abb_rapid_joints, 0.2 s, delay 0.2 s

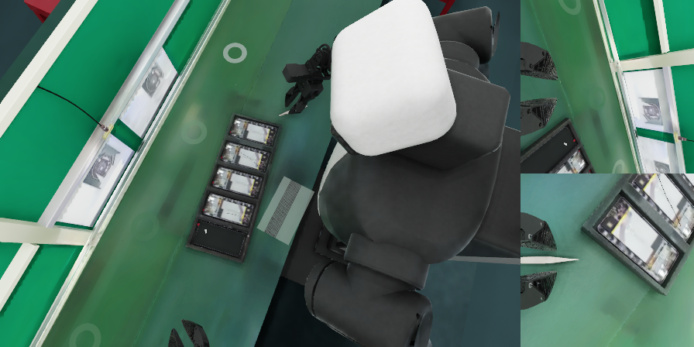R joints 33 -25 -7 -133 27 52 60, 260 -292 32, 31 29 -91, 69 -72 0, 26. L joints 37 11 61 -141 6 44 -71, 268 449 244, 75 -29 -60, -38 -92 -3, 23. Camera 165 212 959, 10 -24 -97, -92 -39 0
T_ROB_R: MoveAbsJ [33.2,-25.2,-7.4,-133.0,26.5,52.1,60.4], vmax, fine, tool0;
T_ROB_R: g_MoveTo 26.1;
T_ROB_L: MoveAbsJ [37.3,10.6,60.6,-140.5,6.0,44.0,-71.1], vmax, fine, tool0;
T_ROB_L: g_MoveTo 22.5;

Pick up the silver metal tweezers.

T_ROB_R: MoveAbsJ [32.7,-24.8,-6.9,-131.7,26.5,51.3,59.6], vmax, fine, tool0;
T_ROB_R: g_MoveTo 26.3;
T_ROB_L: MoveAbsJ [38.4,11.2,60.8,-140.5,7.1,43.9,-70.2], vmax, fine, tool0;
T_ROB_L: g_MoveTo 21.6;
